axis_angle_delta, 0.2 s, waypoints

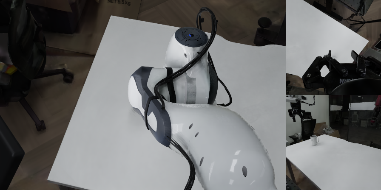R 414 144 351, 0 8 -100, -40 92 8, 70. Camera -155 126 1322, 54 9 -84, 16 -99 0

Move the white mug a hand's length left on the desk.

position: 3.8 2.6 -1.6; rotation: -0.23 -0.17 0.96 7.6; gripper: 6.5
